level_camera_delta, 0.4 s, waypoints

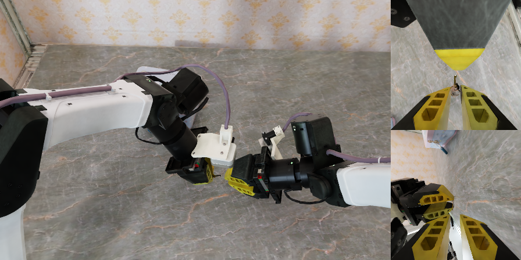R 63 614 359, -86 47 20, 45 88 -14, 14. L 16 624 377, 50 85 -15, -27 -1 -96, 14. Camera 697, -1 78 62, 100 2 0

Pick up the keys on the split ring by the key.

R494498508502502500499 L500500500500500500497
